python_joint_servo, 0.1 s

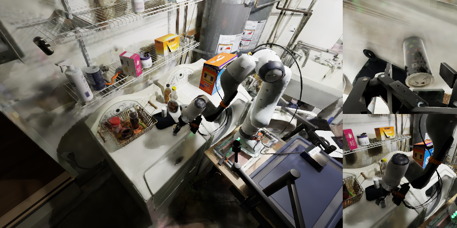R joints 29 3 18 -147 -52 168 71, 326 400 62, 36 17 -92, -46 89 -2, 75. Camera -208 868 988, 53 -42 -74, -60 -80 2
arm.servo_j([0.512, 0.061, 0.319, -2.568, -0.915, 2.936, 1.231])
arm.gripper.move(0.075)

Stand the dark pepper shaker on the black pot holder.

arm.servo_j([0.509, 0.072, 0.315, -2.563, -0.925, 2.954, 1.235])
